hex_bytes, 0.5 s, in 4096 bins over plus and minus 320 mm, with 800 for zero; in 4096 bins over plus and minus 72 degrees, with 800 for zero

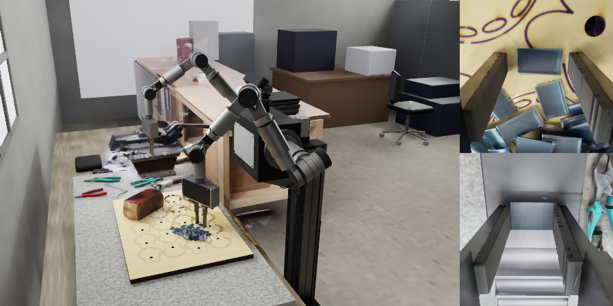R -390 710 1961, 1 100 0, 40 -1 -92, 24. L -111 805 1419, 0 100 0, 73 0 -68, 35. Base. Head 0 51. Camera 835, 0 34 94, 100 0 0

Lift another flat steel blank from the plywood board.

8008008008008008009497FE80C8007F97FE7FBD8E800800800800800
